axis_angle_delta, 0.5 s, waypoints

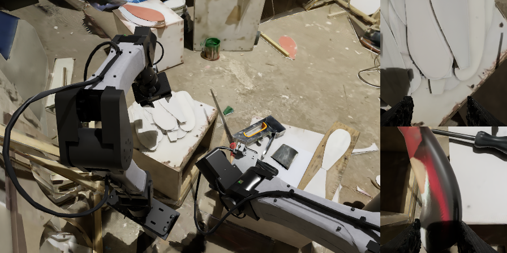R 182 38 64, 57 14 -81, 9 -99 -11, 32. L 271 329 137, 28 -3 -96, 68 -70 22, 48. Camera -124 4 704, 51 28 -81, 48 -87 0

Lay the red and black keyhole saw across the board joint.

right position: 0.0 0.0 0.0; gripper: 0.0
left position: 1.3 -20.5 2.0; rotation: -0.02 0.78 -0.63 20.4; gripper: 4.8
